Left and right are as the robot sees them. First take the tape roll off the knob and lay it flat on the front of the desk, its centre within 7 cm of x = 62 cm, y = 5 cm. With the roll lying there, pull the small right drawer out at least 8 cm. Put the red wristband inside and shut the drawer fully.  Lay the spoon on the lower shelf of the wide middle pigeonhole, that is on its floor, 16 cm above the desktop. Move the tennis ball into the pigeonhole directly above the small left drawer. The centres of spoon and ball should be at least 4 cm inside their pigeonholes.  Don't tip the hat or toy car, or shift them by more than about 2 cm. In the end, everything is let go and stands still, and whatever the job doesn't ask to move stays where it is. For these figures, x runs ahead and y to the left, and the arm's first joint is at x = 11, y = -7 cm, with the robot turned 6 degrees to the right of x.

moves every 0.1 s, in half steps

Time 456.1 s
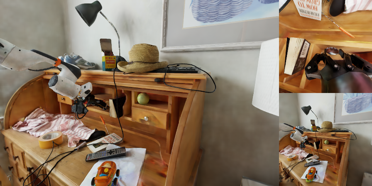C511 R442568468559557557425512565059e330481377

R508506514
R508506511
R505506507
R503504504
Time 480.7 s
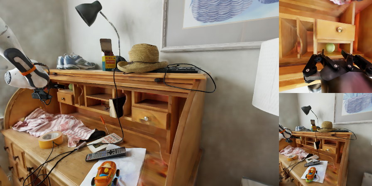C511 R351540509531529590406500533076e346459359

done
